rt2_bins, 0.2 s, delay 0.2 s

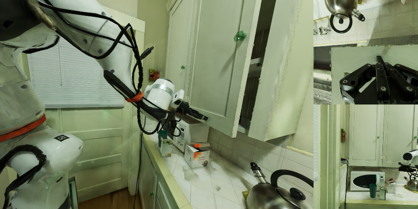R 580 -277 380, 65 -68 -34, 72 69 2, 0. Camera 59 -418 496, 71 69 -13, 70 -71 7

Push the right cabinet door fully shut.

0 134 121 128 128 128 128 255
